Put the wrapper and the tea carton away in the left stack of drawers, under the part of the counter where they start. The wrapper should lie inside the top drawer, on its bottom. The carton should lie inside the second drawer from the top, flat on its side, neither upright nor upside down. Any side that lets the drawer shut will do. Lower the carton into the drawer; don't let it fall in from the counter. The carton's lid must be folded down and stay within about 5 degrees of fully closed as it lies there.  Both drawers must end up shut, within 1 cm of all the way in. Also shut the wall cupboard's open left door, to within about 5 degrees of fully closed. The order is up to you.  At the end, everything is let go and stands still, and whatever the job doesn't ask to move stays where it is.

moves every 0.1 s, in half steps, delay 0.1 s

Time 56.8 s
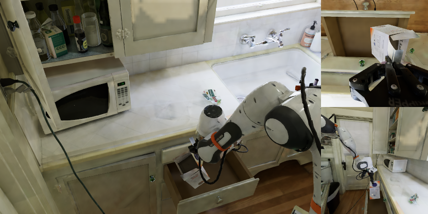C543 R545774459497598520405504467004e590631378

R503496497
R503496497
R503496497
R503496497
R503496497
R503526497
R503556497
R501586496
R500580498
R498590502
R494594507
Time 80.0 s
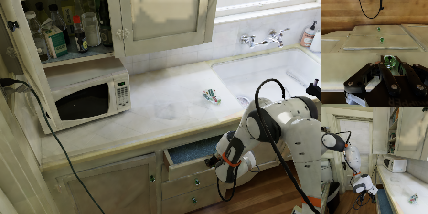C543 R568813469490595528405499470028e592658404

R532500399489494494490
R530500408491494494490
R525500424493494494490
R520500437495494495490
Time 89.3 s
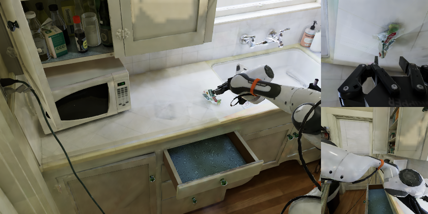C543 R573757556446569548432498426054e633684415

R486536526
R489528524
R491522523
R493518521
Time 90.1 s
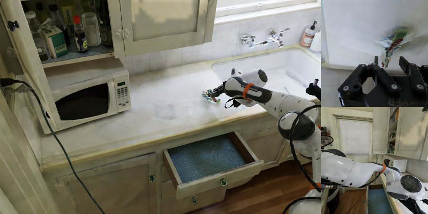C543 R570764560446569548432498426054e625694417

R495510511
R498506510
R499504506
R501502506
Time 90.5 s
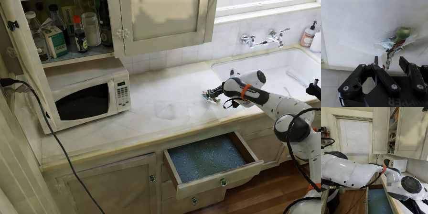C543 R569765561446569548432498427054e622697417

R499502504
hold
hold
hold
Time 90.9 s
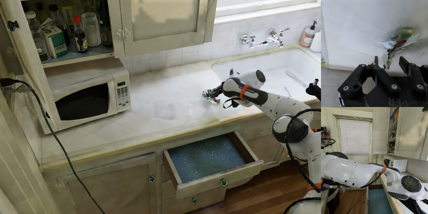C543 R569765562447570549432500426054e621698417

hold
hold
hold
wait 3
R500498498498502502460
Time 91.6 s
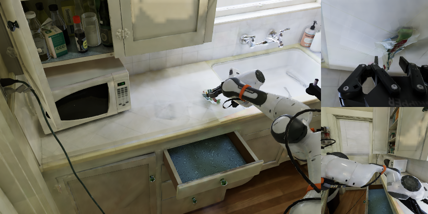C543 R569765562448570549432500427054e621698417

R500500498498502500460
R500500498500500500460
R500498498500500500460
R498502498500500498466
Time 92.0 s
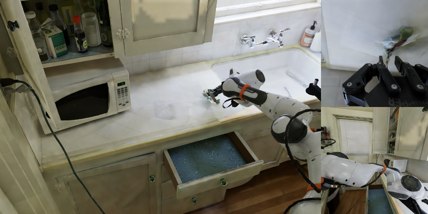C543 R569764562447569549431500428025e621697417

R499512494498498498475
R499512494498498498477
R499512496498498498477
R499512496498498498477
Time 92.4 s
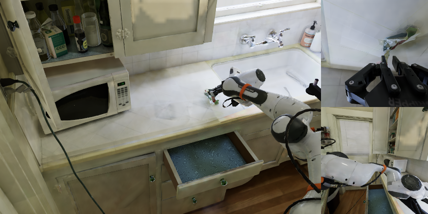C543 R569764562448570549431500427023e621697417

R499510496
R499510496
R499510496
R499510496
R505468479
R505462479
R513420460
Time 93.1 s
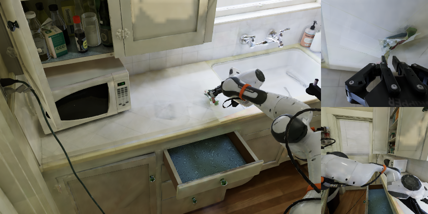C543 R569765561448570548432499426023e622694417

R509412439498504498490
R504410417497506495490
R495416399493506492490
R498434416495506493490
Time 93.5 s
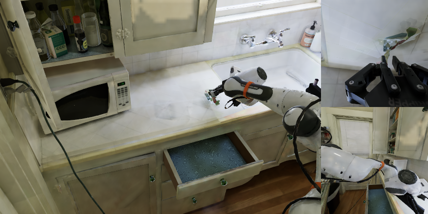C543 R568758553448572546432498427023e629682415

R497450411494506490490
R492458406494508490490
R485462399494508490490
R485458419498508491490
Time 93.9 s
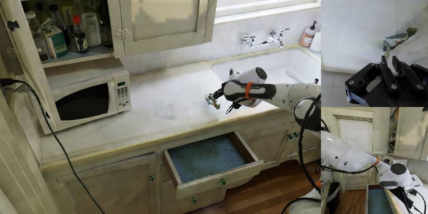C543 R566758541452577542431497428022e632669412

R485454417498508491490
R484452415498508489490
R478452405496508489490
R480450424500508492490
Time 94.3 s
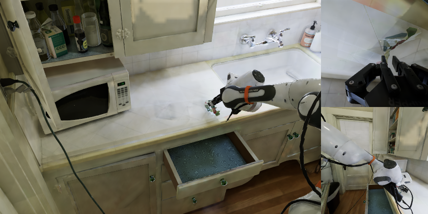C543 R564759529457581539429496430022e631659408

R476450421500508492490
R473452416500508492490
R469454407498508489490
R471454426500508492490
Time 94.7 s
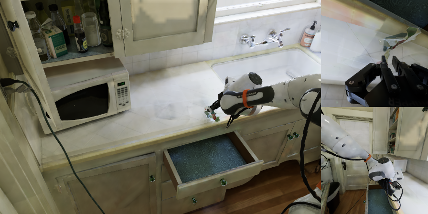C543 R562759517462585536427496432022e628649403

R469452424500508492490
R468452419500508492490
R466456411500508492490
R467456427501506494490
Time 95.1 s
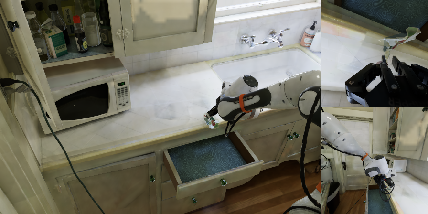C543 R560759505468589532425497434022e623642398

R465464427501506494490
R463474424501506494490
R461484416501506494490
R461480434503504497490
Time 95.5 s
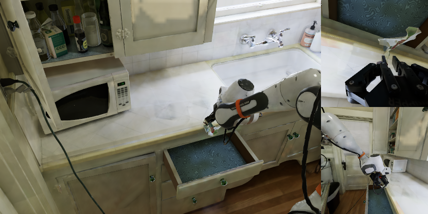C543 R557761494473592529423497436022e618637393

R463498445505502497490
R465516455504502499490
R464536457504502499490
R463524472506502501490
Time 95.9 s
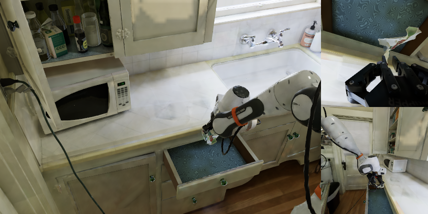C543 R556766485477594526422498438022e613635392

R460534485507500504490
R458546497509498504490
R458558503509498506490
R458550507509498506490
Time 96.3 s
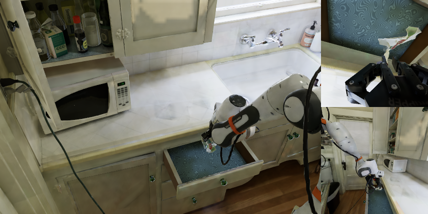C543 R556776482479594526421499438022e609638394

R455544511508498508490
R453532516511498506490
R453524520511498506490
R453516520508498508490
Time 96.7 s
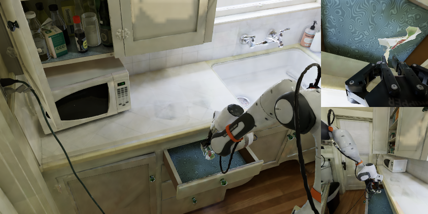C543 R556786480479594526421500438022e607644398

R453510520508498508490
R455504521508498508490
R457500521510498508490
R455498519510498508490
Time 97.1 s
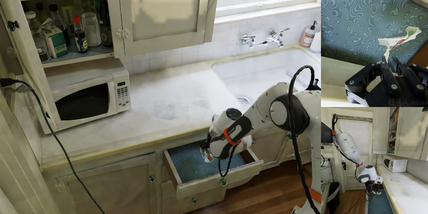C543 R555790480479594526421499439022e605647401

R455498519508498508490
R455498517508498508490
R455492519508498508490
R455488519509498506490
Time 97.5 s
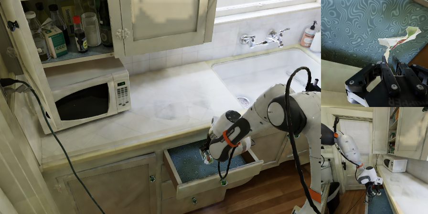C543 R555793480479594526421499439021e604649402

R457482519509498506490
R457478519508498508490
R457478517508498508490
R457478517508498508490
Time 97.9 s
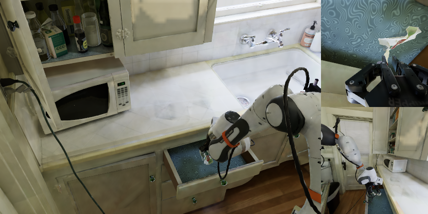C543 R554793481479594527421500438021e604650402

R461482512507498508490
R470488506505498505490
R483494502
R496500501
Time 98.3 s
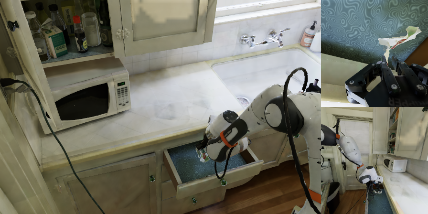C543 R549791483476592530422500438021e603650402

hold
hold
hold
hold
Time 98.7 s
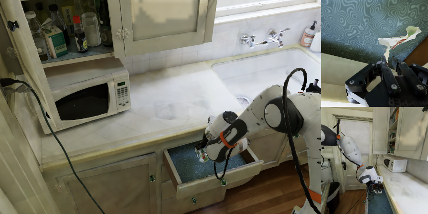C543 R549791483476592530422500438021e603650402

R504498499
R504498499
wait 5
R500528498
R501558496
R500586498
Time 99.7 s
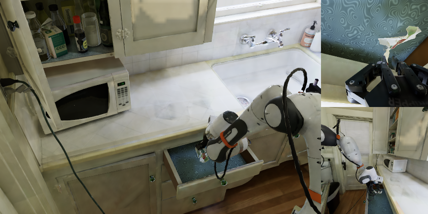C543 R549793482475592530422499438021e603652403

R502578502
R500582510
R497580514
R497572516
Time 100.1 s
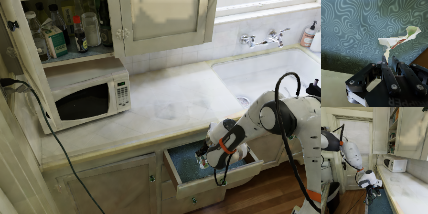C543 R550804481475592529421498439021e602659407

R495564515
R497550514
R497536514
R499524514
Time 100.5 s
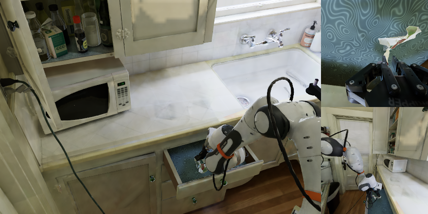C543 R550812481474592529421497439021e600665409

R499516512
R502514509501496496538
R503514507501496496538
R503514507501496496537
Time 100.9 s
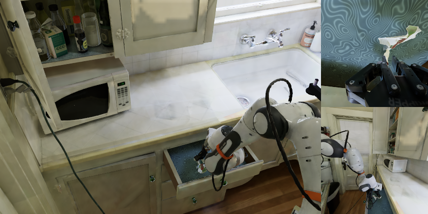C543 R549812482474592530421497439030e600667410

R503514505501496496528
R503510505501496496520
R503506505501498496511
hold
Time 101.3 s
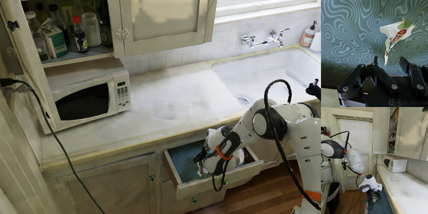C543 R550814482475592530422499438059e600668410

hold
hold
hold
hold
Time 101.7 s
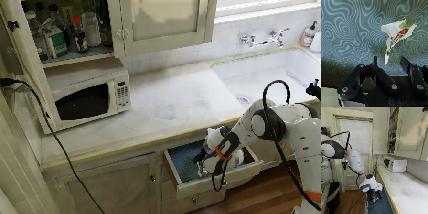C543 R549814483475592530422499437059e599668410

hold
hold
hold
R504464491493510494500
R508430483484520488500
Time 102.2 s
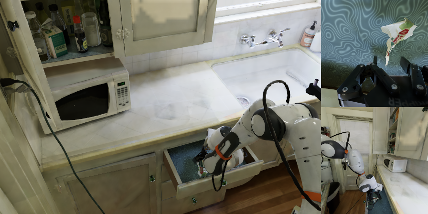C543 R550814482476593529421499439059e598666409

R508396471477528485500
R509368459473534482500
R513356441471536481500
R520358429469536483500
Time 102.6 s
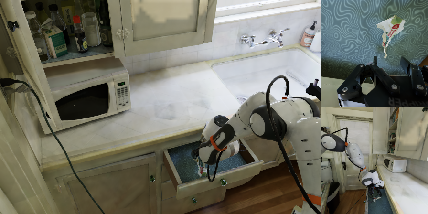C543 R549800481487597520414499449059e594655402

R521400439478528487500
R524442454487518493500
R525480469495512497500
R522504476497508497500
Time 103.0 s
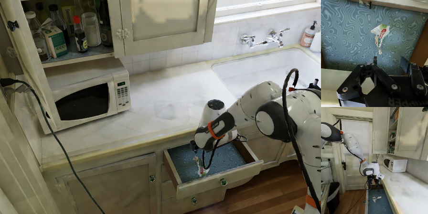C543 R550786476493599513410499457059e592644394

R518508483498508498500
R511504488498506500500
R506500493
R503496497
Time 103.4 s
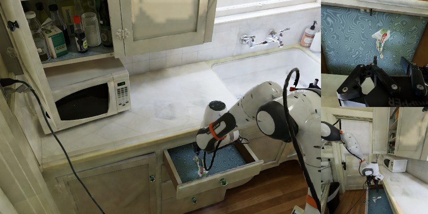C543 R552788474494599511409499459059e593643393

R502496500
R502494500
R502494500
R502496500
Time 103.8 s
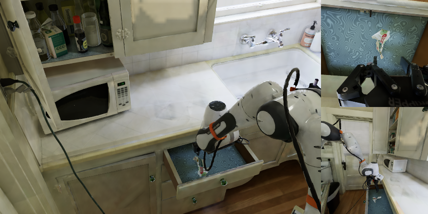C543 R552788473494599511408499460059e593643393

hold
hold
hold
hold
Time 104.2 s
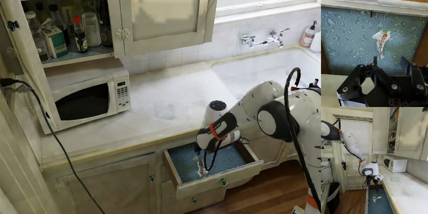C543 R552787473495599511409500460059e593642393

R496502501
R494502501
R496502501
hold
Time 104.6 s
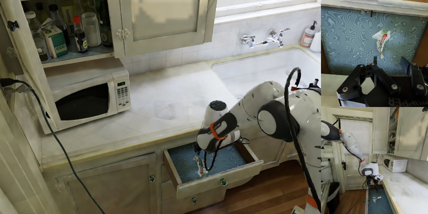C543 R552787473494599511409499459059e593642393

hold
hold
R506502473500502498485
R514500444498504498485
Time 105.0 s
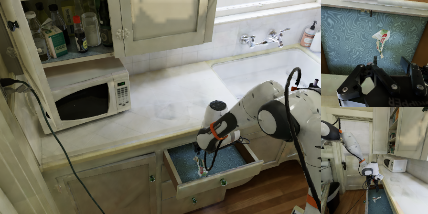C543 R552787473494599512408499460055e593642393

R520496418497506497488
R523490403497506497483
R524482397497506497486
R526480397497504497489
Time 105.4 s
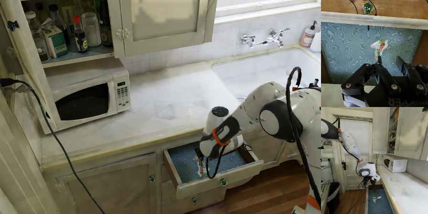C543 R555789461495599510407499462031e594639390

R530478398497506497484
R532480399497506497486
R532480400497506497488
R529492402498506498485
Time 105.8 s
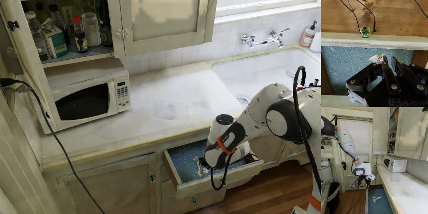C543 R558788447496600507406499465015e595633384

R527504406500506498486
R525512415502506498487
R520538445508504500495
R514560474514504501500
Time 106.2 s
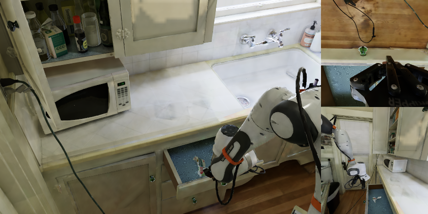C543 R561790434496600507406498467001e593632382

R511578496518502502500
R504594519520502502500
R498602538520500502500
R497582540516500501500
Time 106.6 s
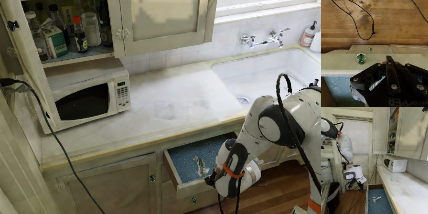C543 R561800432492598516405498467000e588638385

R492558558512500501500
R488534573511502498500
R484516584511502498500
R483508588511502498500
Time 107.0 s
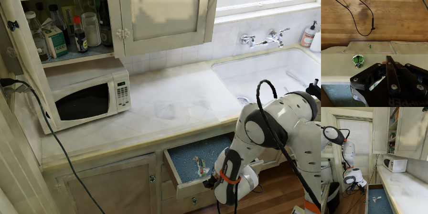C543 R559806438490597521405498467000e583646391

R480508594511502498500
R477510607513500499500
R476510611515500499500
R472510621516500499500
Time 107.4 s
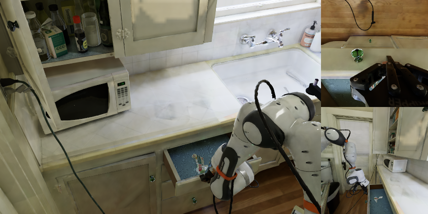C543 R556806447489596525405498468000e583649392

R470510627516500499500
R473510617515500499500
R472508621515500499500
R471508623515500499500
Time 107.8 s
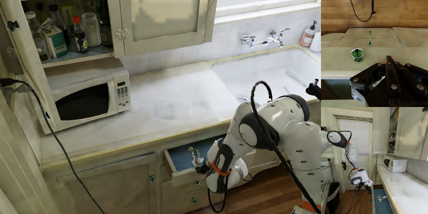C543 R552806459487594531405498468000e581653395

R473508615515500499500
R472508621516498499500
R471508625516498499500
R473508617515498499500
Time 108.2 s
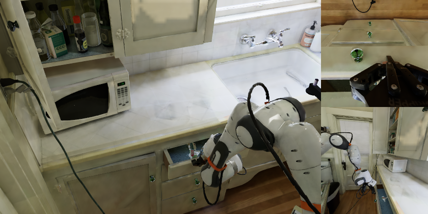C543 R548806471486592536405497469000e581658397

R473508615515498499500
R477508607515496499500
R481508598513496499500
R483508586511496496500
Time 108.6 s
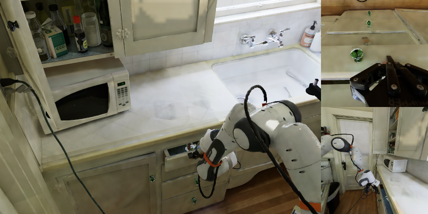C543 R544806482484590541405497469000e580663400

R488506575509496496500
R490506565507496495500
R494506558507498495500
R494506554505498495500
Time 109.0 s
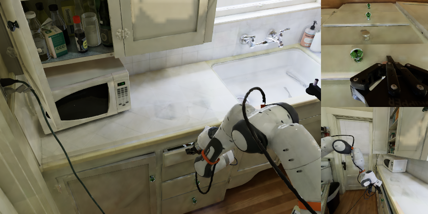C543 R542806489483589543405497469000e580666401

R495506550505498495500
R495506550505496495500
R498506549505496495500
R498506545505496495500
